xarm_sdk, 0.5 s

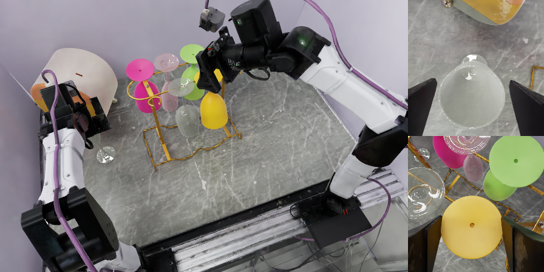R 362 -15 354, 64 55 -53, 64 -77 -2, 75. L 426 354 174, 69 8 -72, 12 -99 0, 91. Camera -85 147 833, 49 -16 -86, -32 -95 0
right.set_servo_cartesian([361.6, -14.7, 353.5, -178.1, -57.7, 38.1])
right.set_gripper_position(696)
left.set_servo_cartesian([426.0, 354.1, 173.7, 179.7, -43.8, 7.0])
left.set_gripper_position(843)

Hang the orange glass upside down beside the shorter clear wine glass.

right.set_servo_cartesian([362.1, -14.4, 354.0, -178.1, -57.8, 38.1])
right.set_gripper_position(835)
left.set_servo_cartesian([425.1, 354.0, 173.1, 179.7, -43.5, 7.0])
left.set_gripper_position(465)
